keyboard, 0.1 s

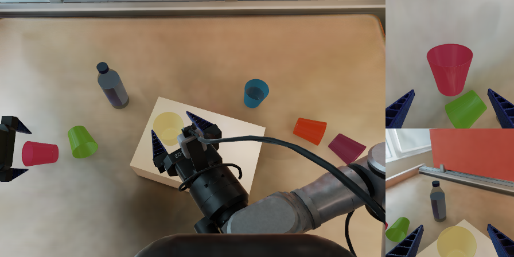R -47 559 239, -51 19 84, 86 1 52, 88. L -478 746 234, 3 98 21, -1 -21 98, 103. Camera 850, 0 93 38, 100 0 0

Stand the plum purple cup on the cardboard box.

R> d1 w2
